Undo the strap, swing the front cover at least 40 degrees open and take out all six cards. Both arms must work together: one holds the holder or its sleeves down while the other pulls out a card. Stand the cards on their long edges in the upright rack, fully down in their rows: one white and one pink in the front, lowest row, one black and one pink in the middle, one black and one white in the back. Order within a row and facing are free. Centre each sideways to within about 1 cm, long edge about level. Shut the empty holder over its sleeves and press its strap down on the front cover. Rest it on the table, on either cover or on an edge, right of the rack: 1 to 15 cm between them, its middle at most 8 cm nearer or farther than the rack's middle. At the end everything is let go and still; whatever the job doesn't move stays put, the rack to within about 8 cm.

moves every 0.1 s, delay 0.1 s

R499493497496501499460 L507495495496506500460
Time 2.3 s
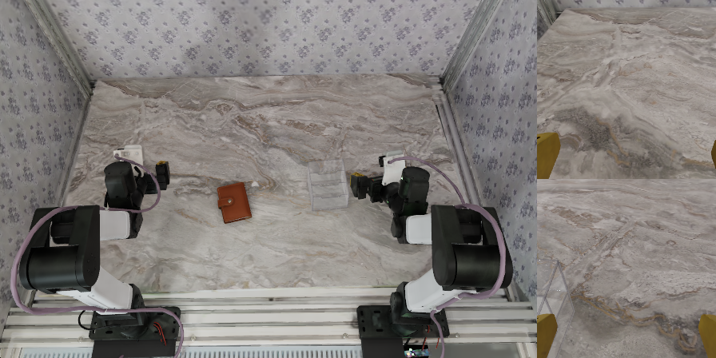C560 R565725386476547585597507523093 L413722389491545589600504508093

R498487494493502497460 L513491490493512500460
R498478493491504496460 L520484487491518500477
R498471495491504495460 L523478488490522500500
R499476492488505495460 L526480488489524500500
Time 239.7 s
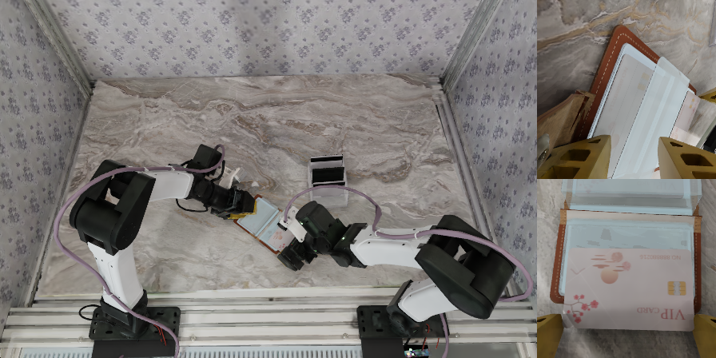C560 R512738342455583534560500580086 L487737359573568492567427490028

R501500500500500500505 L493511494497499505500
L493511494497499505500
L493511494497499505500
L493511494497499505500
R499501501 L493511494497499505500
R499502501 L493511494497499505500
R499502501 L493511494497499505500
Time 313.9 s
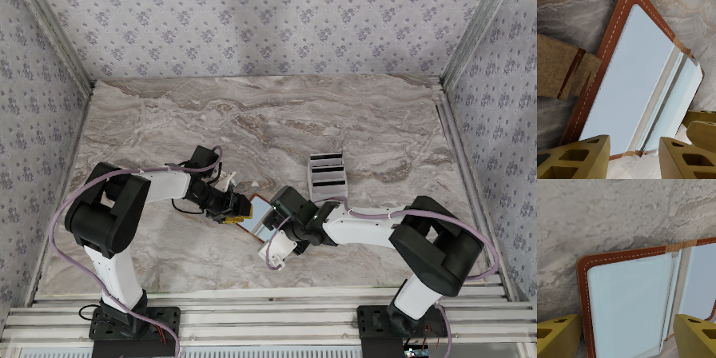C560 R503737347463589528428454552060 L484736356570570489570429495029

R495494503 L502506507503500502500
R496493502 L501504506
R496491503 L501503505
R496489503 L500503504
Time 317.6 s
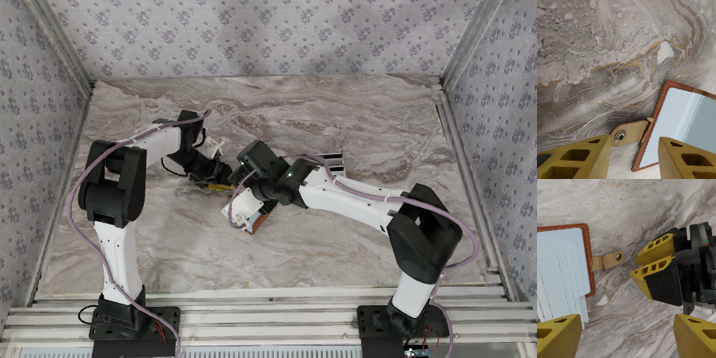C560 R482710363454581536435442549060 L471733377561578486576438481028

R507538500490501486500 L481478507497514498500
R508542499490501487500 L488480499497510496500
R510544498490501487500 L495480489496507495500
R511544497490501487500 L502481485495504494500
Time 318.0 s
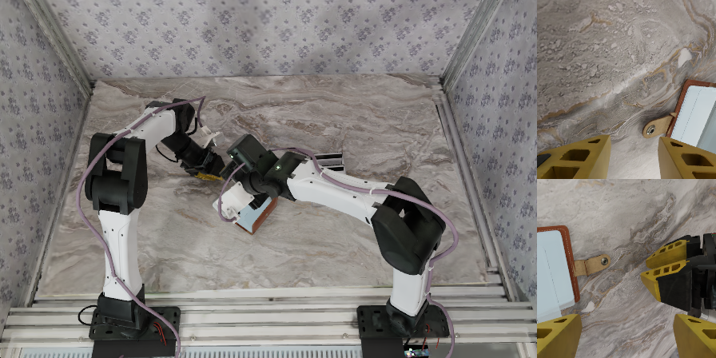C560 R477711367455582535435443550060 L463732382556580479575441472028

R512542497490501487500 L504481489496502494500
R514540496491501488500 L505482493497501494500
R515540495491501488500 L505482494498501494500
R516541494491501488500 L505483495498500494500
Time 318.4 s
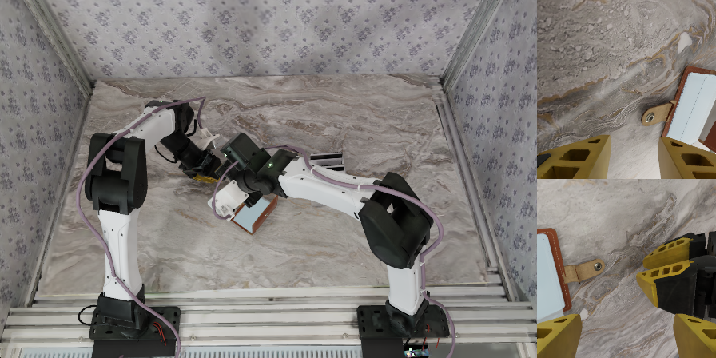C560 R474714369455583534434444550060 L463731380555580476575440471028

R515541495491501488500 L505486496499500494500
R515541495491501488500 L505487498500499495500
R516538494492501489500 L504489501501499496500
R518536493492501489500 L503491502501499497500
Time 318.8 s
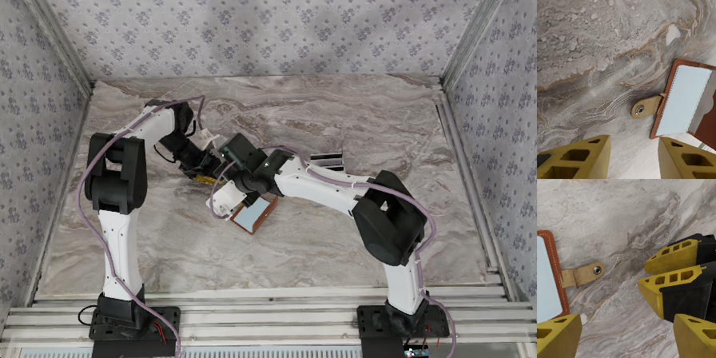C560 R473716370456583534434445550060 L464730379557577473572437472028

R519535492492501489500 L501492502
R519535492492501489500 L500494502
R519535492492501489500 L500495502
R519534492492501489500 L500496501
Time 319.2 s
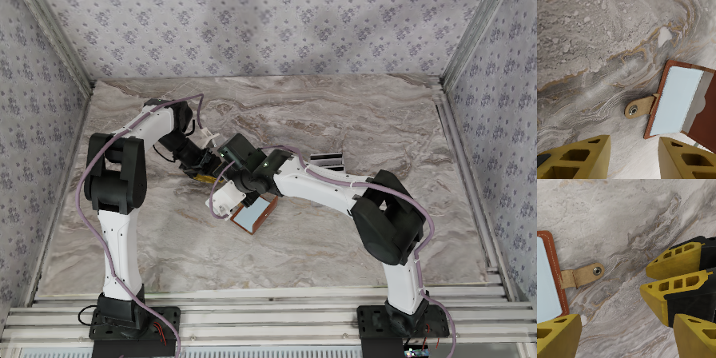C560 R473716370457584534433445551060 L464728379559576473571435473028

R518532491492501490500 L500497501
R517524491493501491500
R514516493495501493500
R511511495497501495500
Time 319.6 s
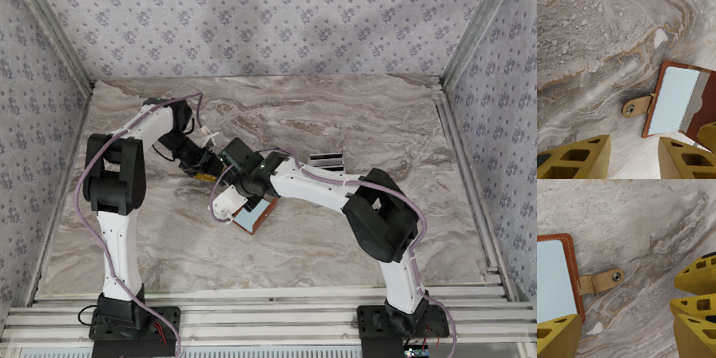C560 R475722369462587530430452553060 L464727379559576474571435472028

R507508497498500497500
R504505498
hold
hold
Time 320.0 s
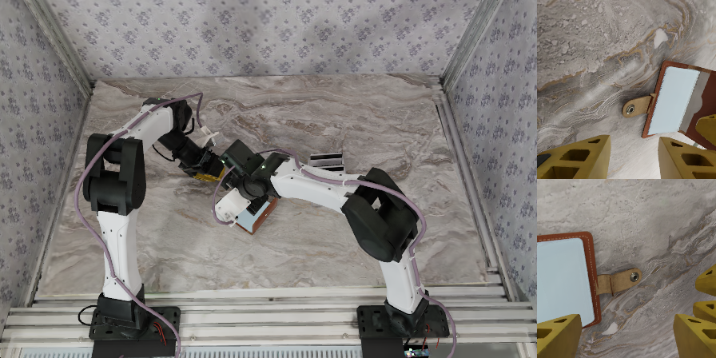C560 R477724368465590527429455555060 L464727379559576474571435472028

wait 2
R502484496
R504468490
R514461483
R521453479502500503500
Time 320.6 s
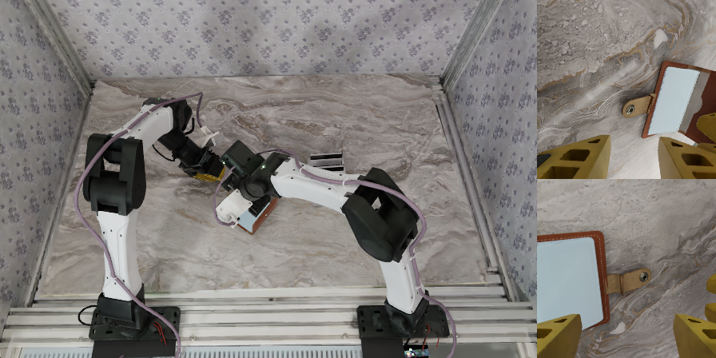C560 R479725366468591525428459556060 L464727379559576474571435472028

R521451480504500505500
R526465476503500504500
R529481474502500503500
R525491477
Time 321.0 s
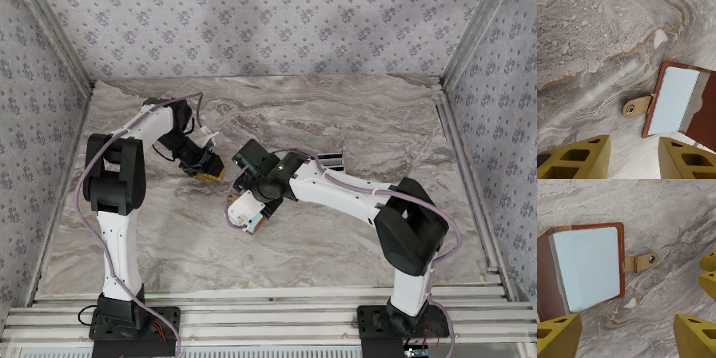C560 R488716360467591526428458555060 L464727379559576474571435472028

R513499487503500504500
R500504496504500506500
R487505506505500506500
R475497515505500507500
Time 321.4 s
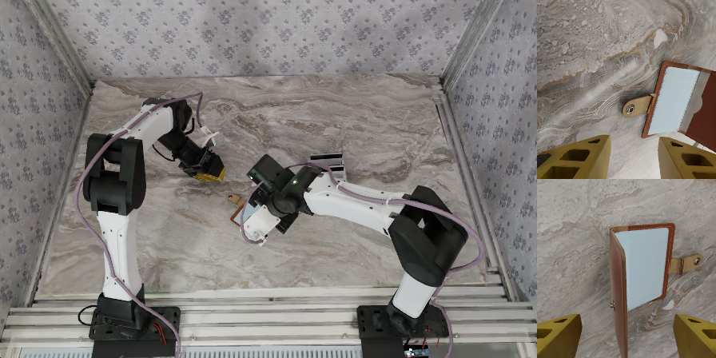C560 R496722354471593523427463557060 L464727379559576474571435472028

R464490524506500508500
R459487528505500507500
R465482523505500507500
R469482520505500507500
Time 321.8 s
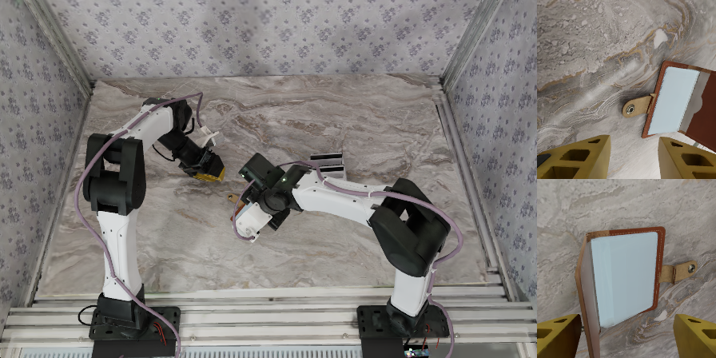C560 R489725358470592524427461556060 L464727379559576474571435472028

R473486517504500506500
R473489517504500505500
R477490514503500504500
R480490511503500504500
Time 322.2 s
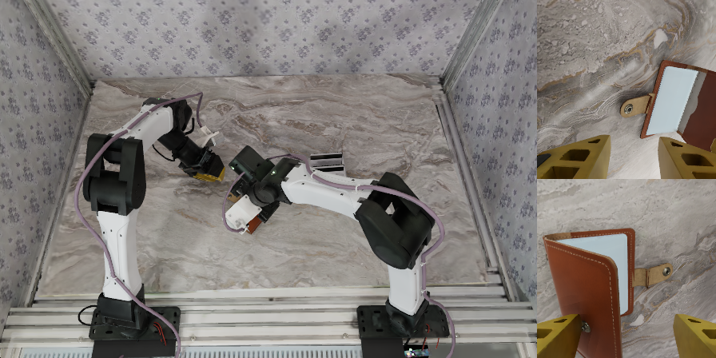C560 R484725363468591525428459556060 L464727379559576474571435472028

R482490509503500504500
R483492509503500504500
R484493509503500504500
R483493509503500504500
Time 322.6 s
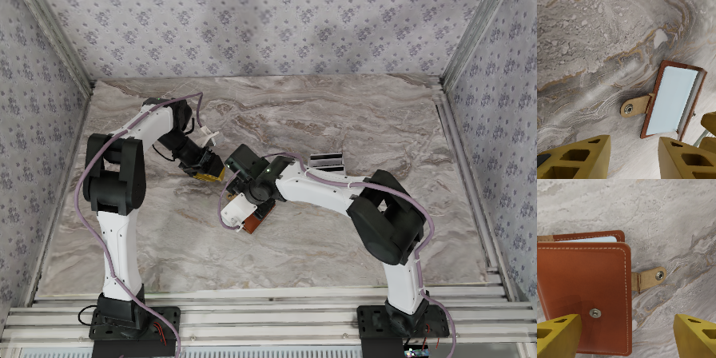C560 R481726364468591525428460556060 L464727379559576474571435472028

R481491510503500505500
R482489510504500505500
R484487508504500505500
R485486507504500505500
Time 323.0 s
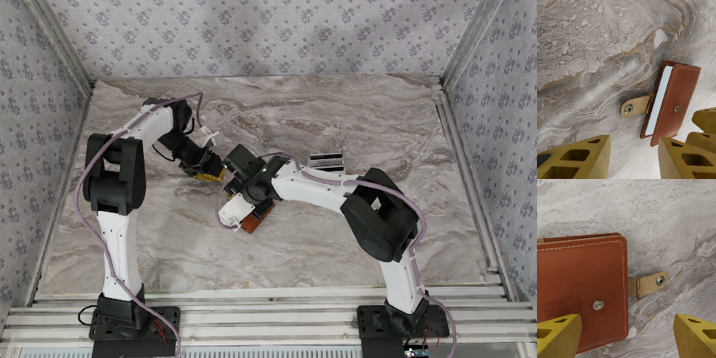C560 R480728365469592524427461556060 L464727379559576474571435472028

R485486507504500506500
R486486507504500505500
R486486507504500505500
R487488506504500505500
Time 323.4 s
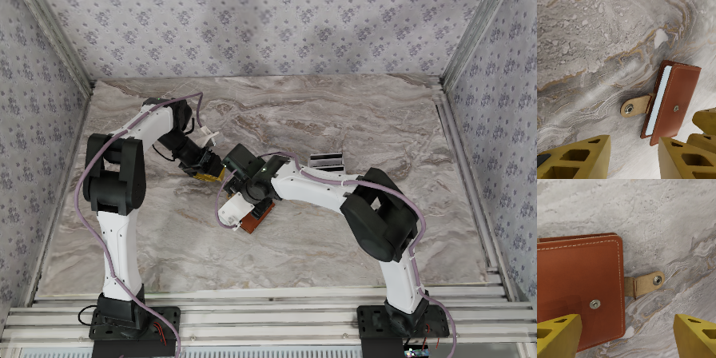C560 R479727366468591525428459556060 L464727379559576474571435472028

R491492503502500503500
R495497500
R498498500
hold
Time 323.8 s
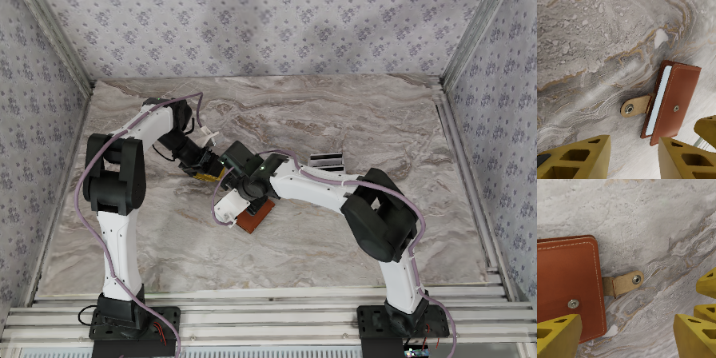C560 R476725367465589528429455555060 L464727379559576474571435472028

R501502499
R501502499
R501501499
hold
hold
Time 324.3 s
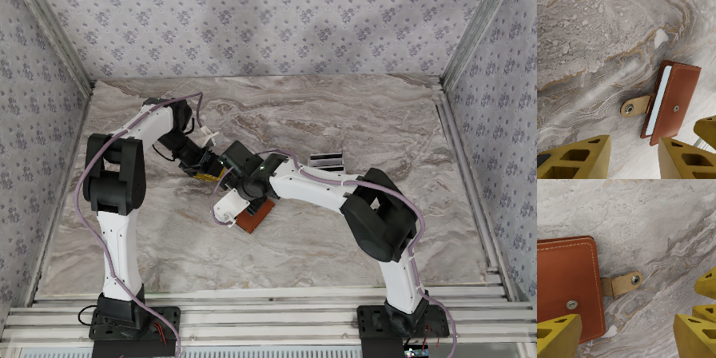C560 R476725367465589528429455555060 L464727379559576474571435472028

hold
R509503495505500507460 L502504499
R517507491511500514460 L503507498
R525507486515500520460 L504510497
R519491493520500527479 L504513496
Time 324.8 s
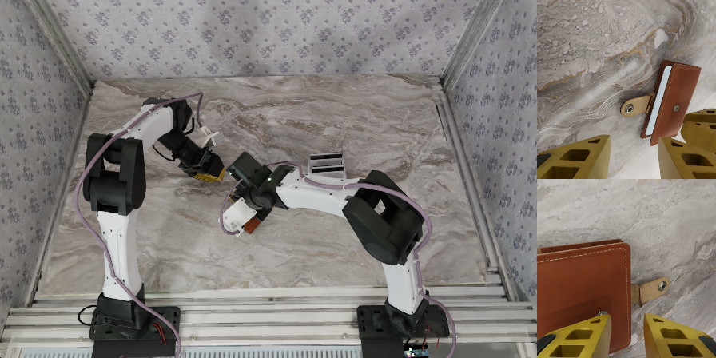C560 R483733363464589528430454554013 L464727379559576475571436472028

R507475503525500533494 L506516495
R508478502525500533500 L508517495501500500500
R501481507520500526500 L509516496
R496483510514500519500 L509516496
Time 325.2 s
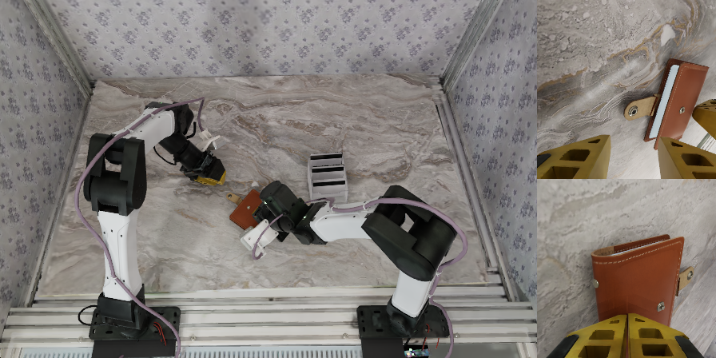C560 R490736358446573542442432545000 L465730378559576474571436473028

R493487511509499512500 L508516497
R496496509507499509500 L509516497
R501506504504499505500 L509517496
R504509501503499503500 L510517496
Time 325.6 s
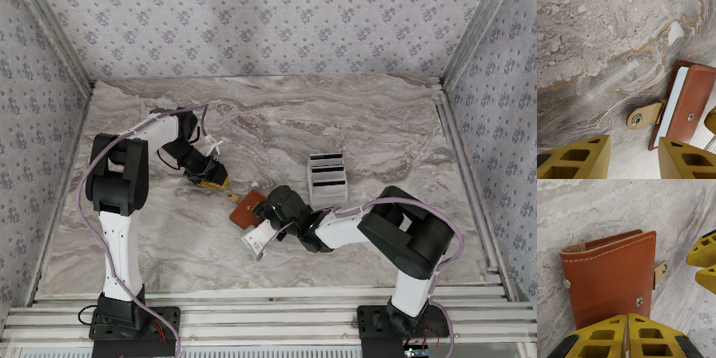C560 R488734360439564548450423539000 L466734377559577474571436472028

R504508500502499503500 L511514495
R506512499 L512511494
R507511498 L513508493
R508511497 L514505493
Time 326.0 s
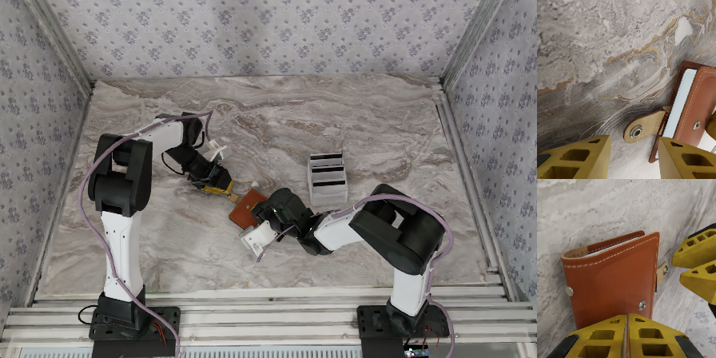C560 R487735361437560550453420537000 L469737375558577473572436472028

R510511496 L514500495
R510512495 L514497495
R511512495 L511492495
R511512495 L510486495
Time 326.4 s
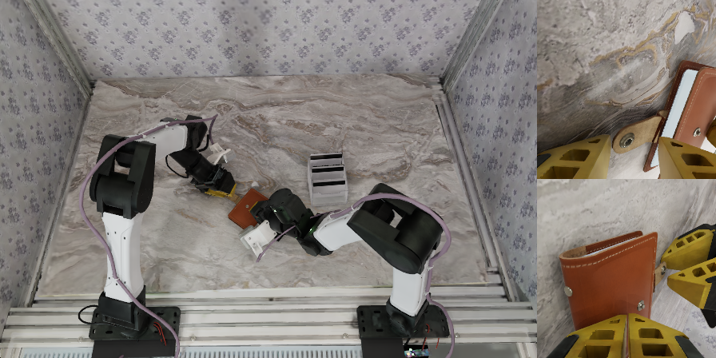C560 R487735361436559550454419536000 L470738373557578474573437473028

R510512495498499498500 L511480494
R508511495498499497500 L512476492
R507511496498499496500 L514474489
R506511496497499496500 L517473485
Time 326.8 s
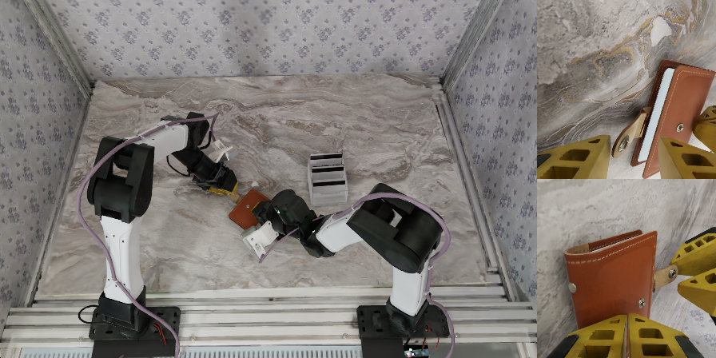C560 R487735361435557550455418535000 L472734373557578476572438470028

R506510496497500496500 L521476482
R506510496497500496500 L523481480497500498500
R506504496498500497500 L524489478497499498500
R506498495498500497500 L523496477496499498500
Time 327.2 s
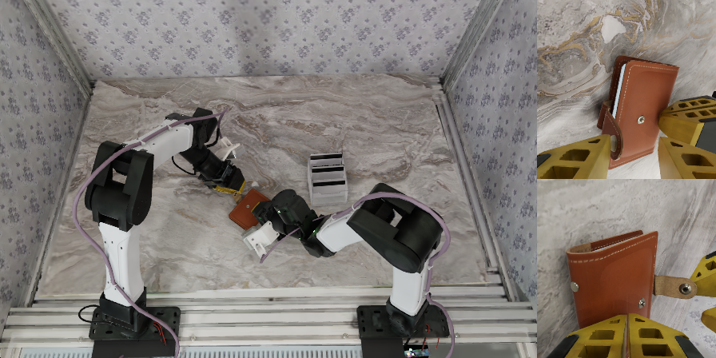C560 R487735361435557550455418535000 L478728370557579476572438468028

R509490494498500497500 L521503479497498498500
R511482492498501497500 L520506486499498497500
R512477491 L520506488500498497500
R508471493 L520506488500499497500
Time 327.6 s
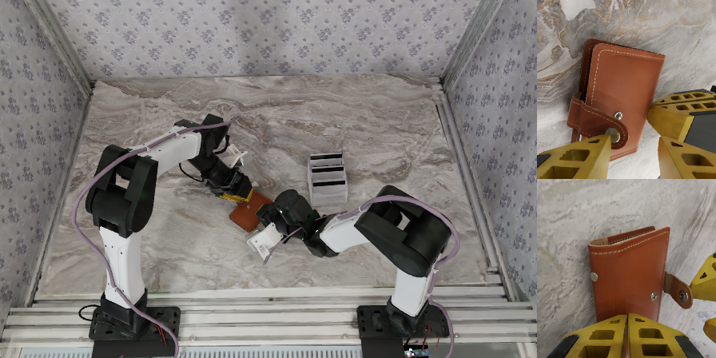C560 R491736359438563547450422538000 L483729365556579474573438471028

R504463496503500504500 L517507491500499497500
R498452501507500508500 L512507495501499496500
R493448505508500511500 L508508500502499496500
R491451506509500511500 L507509501502499496500
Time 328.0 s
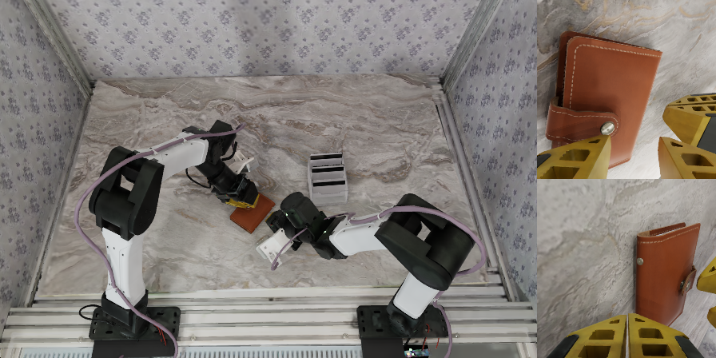C560 R498736354443570544445428543000 L486731362556579473574438472028

R488457508509500511500 L507507501501499496500
R486461509508500511500 L506506500501499496500
R484462511509500511500 L503494500500499497500
R483461512509500512500 L500481501500500497500
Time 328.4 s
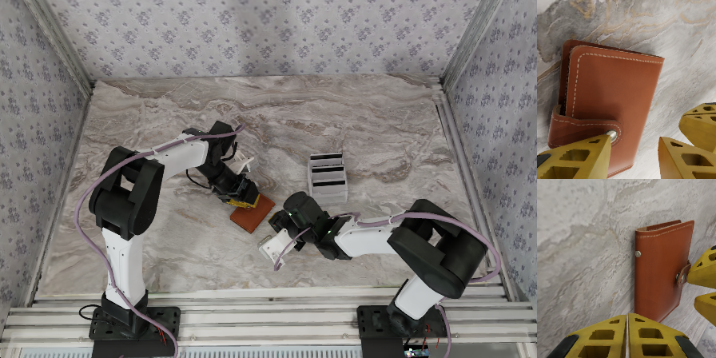C560 R499734353444571543444429544000 L486732363556579475573438471028

R482459512510500512500 L490475510500500497500
R482459512510500512500 L480469519500500497500
R483462512509500512500 L470469524501500496500
R485469511508500510500 L465474522499501497500
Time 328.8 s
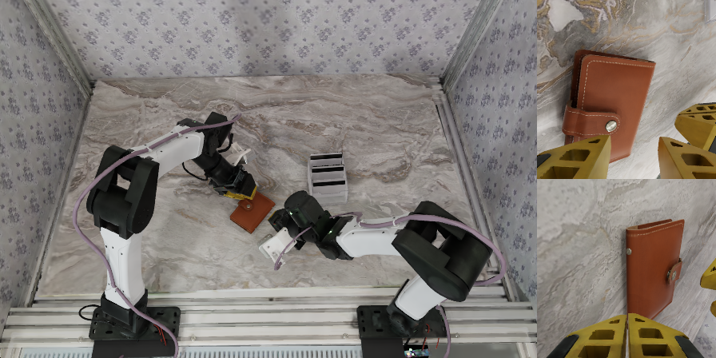C560 R499731353442568545446427542000 L483725368557579477573438471028

R487477510506500508500 L466480516497503498500
R489484507504500506500 L468484514495504499500
R493489505503500504500 L479496504494504499500
R496494502 L488504495493504499500
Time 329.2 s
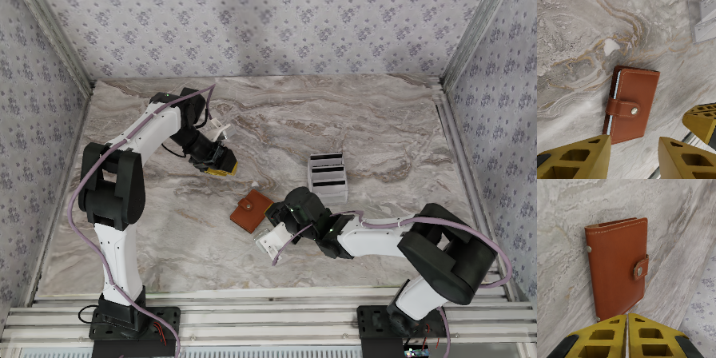C560 R496725356438562548451421538000 L472716378559579481573438470028

R499498501 L496509489493504500500
L500509492494503499500
L501509495496502499500
L501508496497501499500
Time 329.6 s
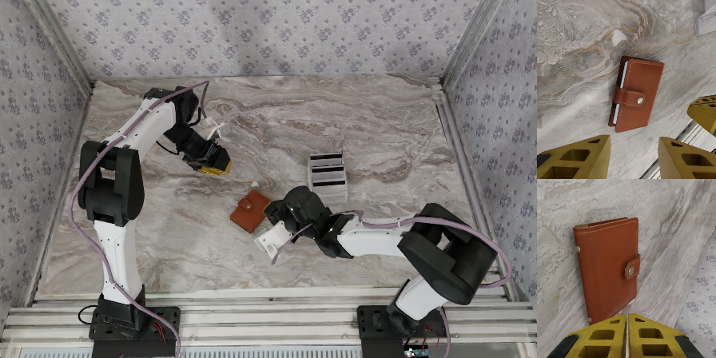C560 R495724356437560549452420537000 L469715377558578477572438471028

L502507497497501499500
L502505497
L502503498
L502500498
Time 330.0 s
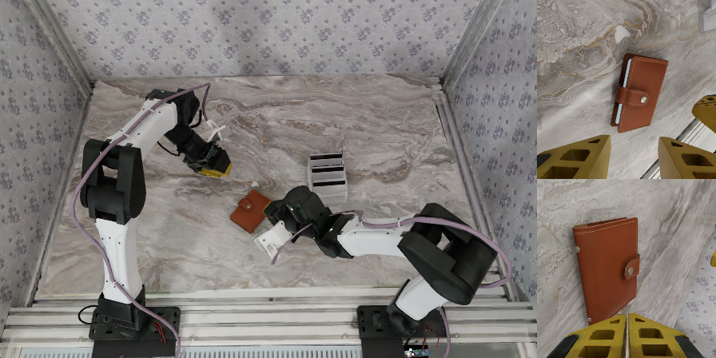C560 R495724356437560549452420537000 L469717376558578475572437471028

L502498499
L501498499
hold
hold
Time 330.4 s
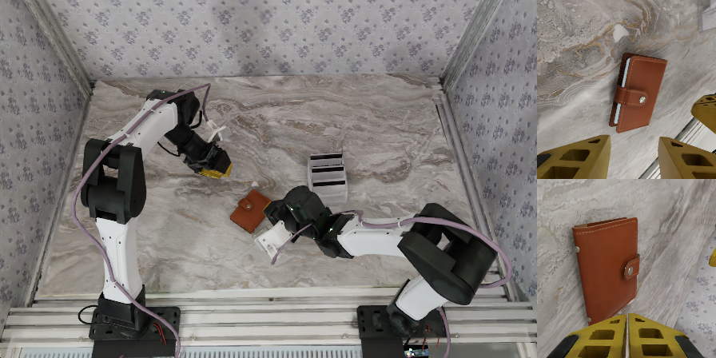C560 R495724356437560549453420537000 L470717376559577475572436472028

hold
hold
R499502501495500494540 L489495502
R497503502491500488540 L478491503
R496505503488500483540 L470487505
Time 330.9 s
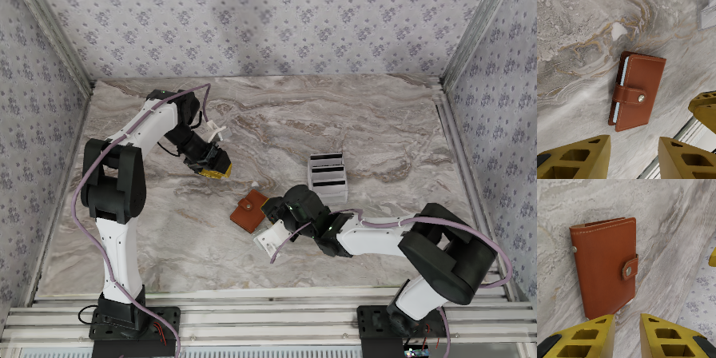C560 R494723357437561549452421538027 L469717376559577474571436472028

R501516499484500479540 L464485509
R508531493480500474540 L470488506
R512541490478500471526 L479493502
R514541489478500470510 L488499498499502502500
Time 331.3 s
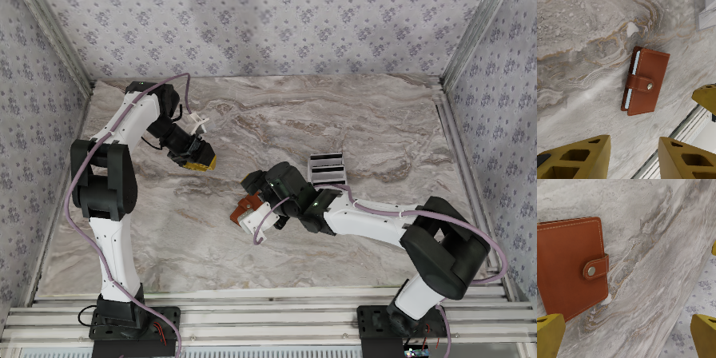C560 R488716362444570544445429543086 L460712378561576476570435472028

R514537489478500470500 L492502498499502502500
R514535488478500470500 L494503500
R515533487478499470500 L494503501
R517534485478499470500 L494503502
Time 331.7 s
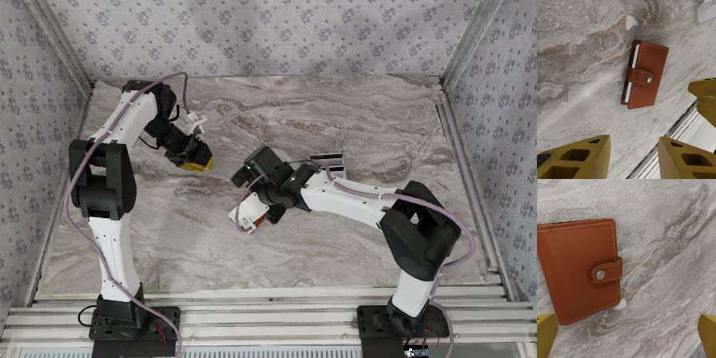C560 R485718364458585532434447553092 L459711377561575474570434471028

R519533484478499469500 L494503502
R520533483478499468500 L495502502
R520532482478499468500 L495502502
R521532481478499469500 L497501501
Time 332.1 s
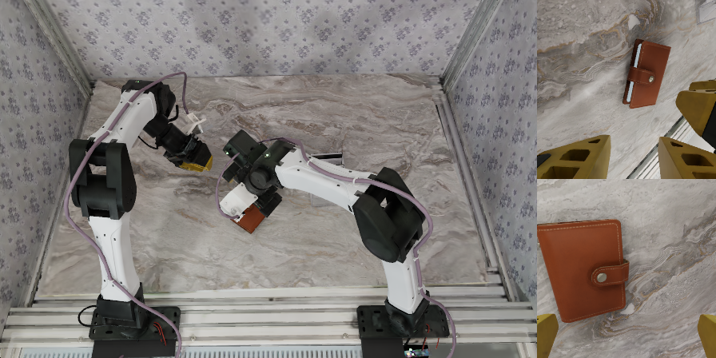C560 R482719366473594520426467559092 L458712378560576474570435471028

R523531480478499469500 L498501500
R524531480482499473500
R524531480485499478500
R524530480488498482500
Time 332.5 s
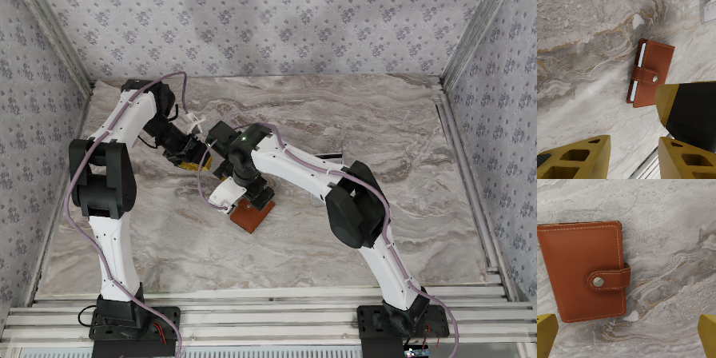C560 R480722368487599509423484562092 L458712378559577474571436471028

R519528483490498485500
R515527487492498487500
R513528488492498487500
R514528488492498487500
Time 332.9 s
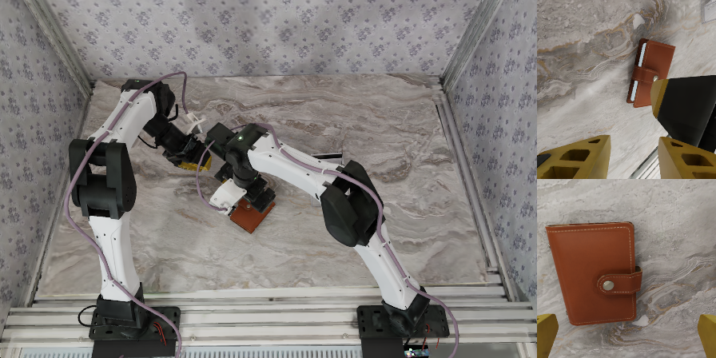C560 R481724367491599506422489562092 L458712378559577474571436471028

R515526487493498487500
R517525485493498488500
R517523485493498488500
R517523485493498488500
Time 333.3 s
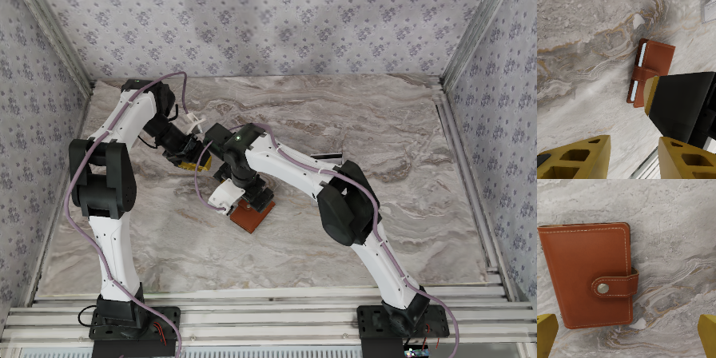C560 R480725368491599506422490562092 L458712378559577474571436471028

R517523485493498488500
R516521486493499489500
R514515488494499491500
R511508492496499494500
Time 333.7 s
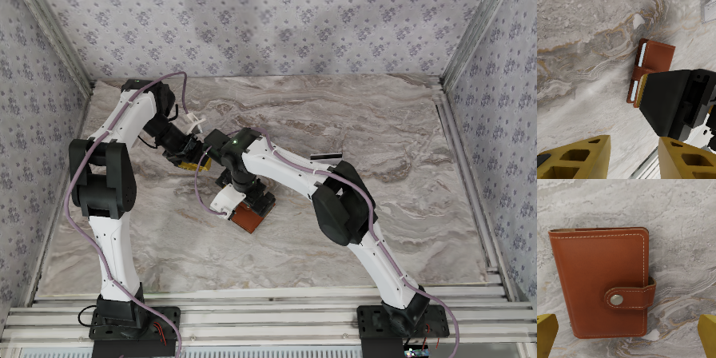C560 R482729365498600502421497562092 L458712378559577474571436471028

R507502496498499497500
R503501498
R502501499
hold
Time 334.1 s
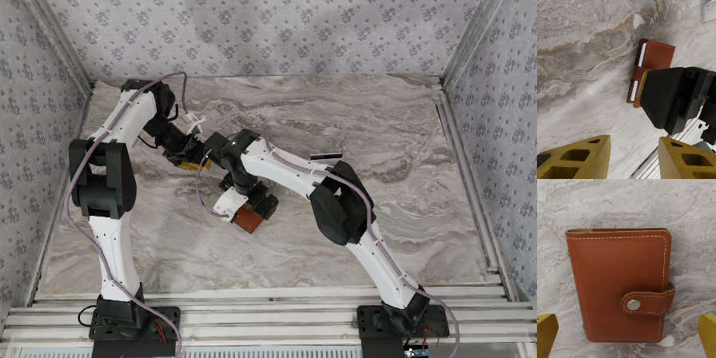C560 R484730364502600500421502562092 L458712378559577474571436471028

hold
hold
hold
hold
